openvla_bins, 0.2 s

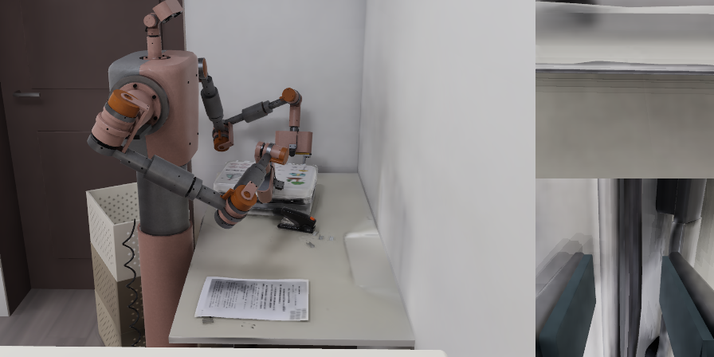R 5 57 2140, 10 50 86, -11 86 -49, 26. L 96 -27 2426, -5 100 -6, -99 -4 15, 78. Camera 879, 0 -94 -34

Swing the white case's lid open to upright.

129 126 131 128 128 128 81 128 128 128 128 128 128 255
